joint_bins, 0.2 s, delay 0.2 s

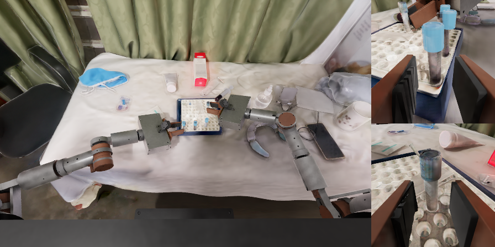R joints -89 81 93 -96 74 57 -69, 611 -116 46, 43 84 -32, 89 -45 1, 27. L joints -90 -74 145 -109 -6 20 -3, 509 21 46, 35 -90 -27, -93 -36 -2, 26. Torso joints 387. Base. Head 0 58. Camera 154 1 646, 53 -1 -85, 0 -100 1

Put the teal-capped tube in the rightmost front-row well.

128 128 128 128 128 128 128 91 136 144 124 103 128 135 124 91 128 128 128 128 128 128
